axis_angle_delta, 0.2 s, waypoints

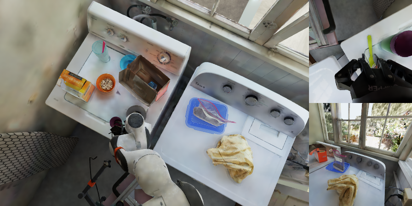R 438 -146 86, 5 17 -98, 98 -20 1, 34. Camera 279 -180 1375, 14 -14 -98, -71 -71 0

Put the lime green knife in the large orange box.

position: 0.7 0.0 -1.5; rotation: 0.22 -0.44 -0.87 2.6; gripper: 3.4
